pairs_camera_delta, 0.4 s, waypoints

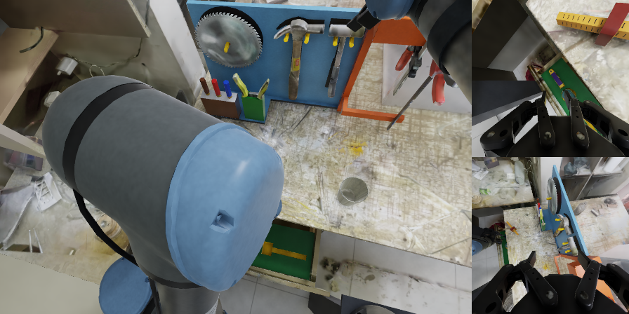R 235 -280 494, -22 7 97, 46 -87 16, 88. L -20 224 853, -29 39 87, 75 -47 46, 42. Camera 1296, -14 -39 -91

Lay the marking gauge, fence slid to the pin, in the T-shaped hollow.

R: position x=+0 y=+0 z=+0 rotation rx=+0.1 ry=+0.0 rz=+0.0 | L: position x=-12 y=-135 z=-19 rotation rx=-2.4 ry=+28.3 rz=+12.1 grip=+1
